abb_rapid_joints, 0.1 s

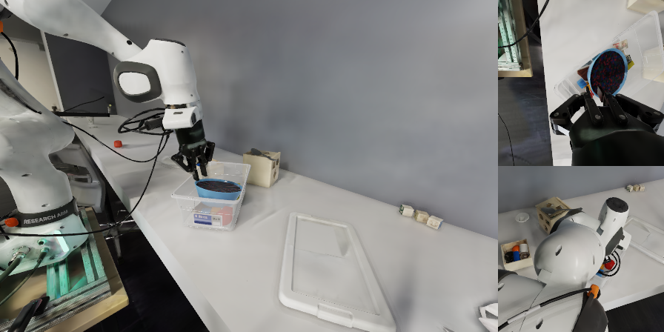R joints -31 -23 -11 -151 9 136 39, 343 -262 152, 21 5 -98, 97 7 21, 26. Camera 63 -749 370, 67 67 -32, 71 -70 5
MoveAbsJ [-31.0,-23.5,-10.7,-150.6,9.1,135.5,39.0], vmax, fine, tool0;
g_MoveTo 25.7;

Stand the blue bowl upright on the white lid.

MoveAbsJ [-31.1,-27.0,-10.2,-153.4,8.1,136.6,37.9], vmax, fine, tool0;
g_MoveTo 26.0;
